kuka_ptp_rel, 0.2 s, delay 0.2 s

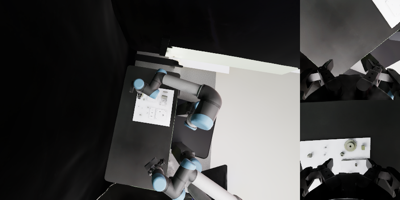R joints -200 -79 104 -116 -90 -17, 552 -307 166, 0 0 -100, -4 -100 0, 85. L joints -205 -117 117 -89 -89 17, 326 253 293, -1 2 -100, -67 -74 -1, 85. Camera 434 -82 1293, 2 -14 -99, -99 -16 0

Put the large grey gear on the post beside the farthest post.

R: PTP_REL {A1 -0.06, A2 1.43, A3 2.02, A4 -3.54, A5 0.26, A6 0.52}
